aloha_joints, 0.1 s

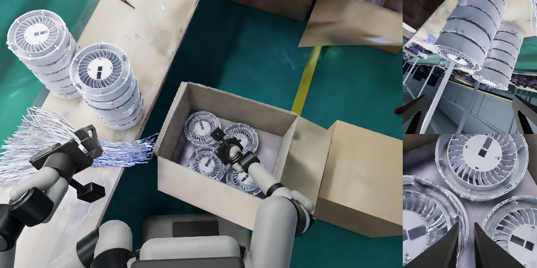R joints -6 28 -39 -76 12 21 -13, 430 -114 -272, 43 38 -81, 67 -74 1, 16. L joints 41 74 127 -139 32 -37 -92, 275 241 363, 79 -2 -62, -29 88 -39, 89. Camera 30 -23 1075, 32 -1 -95, -4 -100 0
[0.722, 1.297, 2.223, -2.425, 0.557, -0.644, -1.599, 0.99, -0.106, 0.495, -0.677, -1.324, 0.210, 0.365, -0.221, 0.17]

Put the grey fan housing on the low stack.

[0.722, 1.297, 2.223, -2.425, 0.557, -0.644, -1.599, 0.99, -0.102, 0.458, -0.661, -1.254, 0.175, 0.326, -0.249, 0.18]
